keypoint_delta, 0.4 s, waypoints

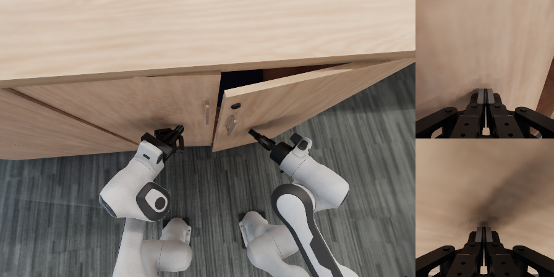R 185 610 155, -58 46 67, 59 80 -4, 1. L -104 588 162, 44 49 75, 85 5 -53, 1. Camera 1148, 1 98 21, 100 -1 0

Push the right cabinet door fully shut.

R477482543507502505501495505 L494501507493501503500501498
